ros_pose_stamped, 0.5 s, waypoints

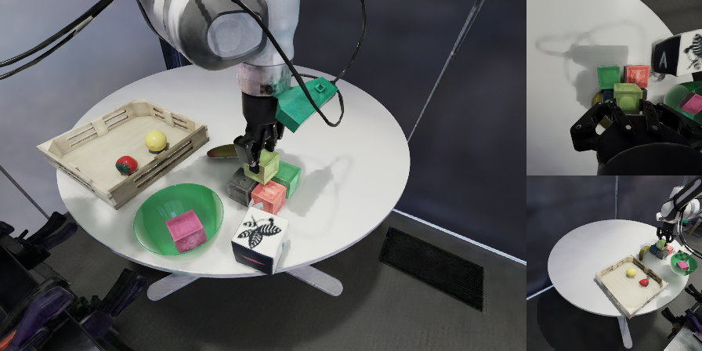R 586 -220 87, -1 0 -100, -100 6 1, 49. Camera 242 -436 446, 61 37 -70, 53 -85 1
pose: {position: {x: 0.5855, y: -0.2197, z: 0.0871}, orientation: {x: 0.687, y: -0.727, z: -0.004, w: 0.001}}
gripper: {position: 0.0486}

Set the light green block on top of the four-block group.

pose: {position: {x: 0.5856, y: -0.2197, z: 0.0849}, orientation: {x: 0.687, y: -0.727, z: -0.001, w: 0.003}}
gripper: {position: 0.0882}
